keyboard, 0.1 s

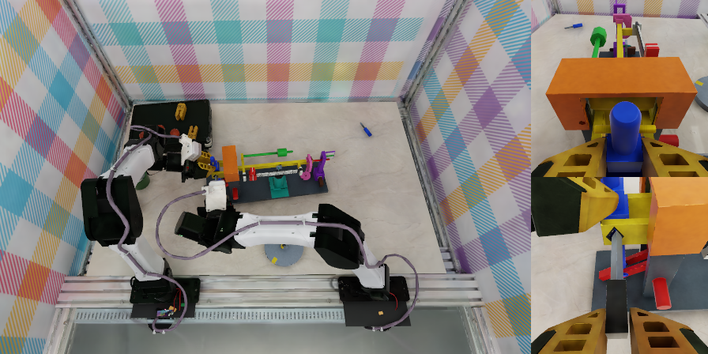R -150 810 392, -14 51 85, 99 4 13, 12. L -172 790 498, 93 34 12, 13 0 -99, 20. Camera 960, -1 87 50, 100 1 0

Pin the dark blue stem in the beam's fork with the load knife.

R> x12 L> x20
